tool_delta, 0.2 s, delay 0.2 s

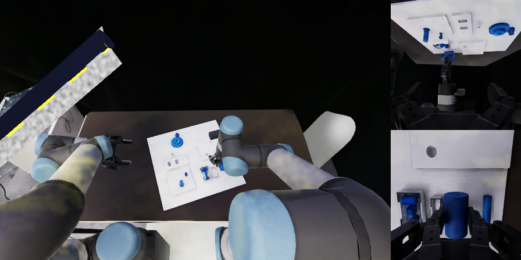R 109 865 426, -3 100 1, 95 2 31, 30. L -267 734 409, 90 42 13, -15 0 99, 85. Camera 934, -1 82 57, 100 1 0

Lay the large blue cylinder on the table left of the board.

R568358465543513512470 L500500500500500500501
